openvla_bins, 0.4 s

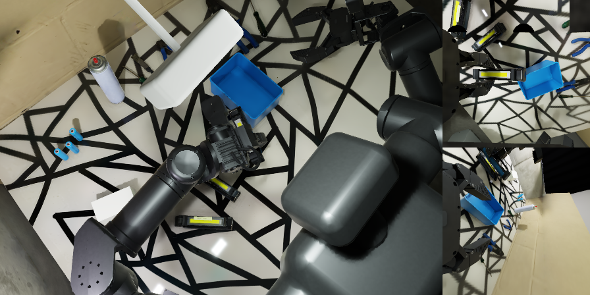R 179 -291 1130, -88 10 46, 10 -91 40, 104. L 78 -5 1093, 27 5 96, 88 -41 -23, 36. Camera 1201, 0 -29 -96

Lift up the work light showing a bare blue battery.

97 168 91 102 70 91 208 111 111 96 179 146 183 0
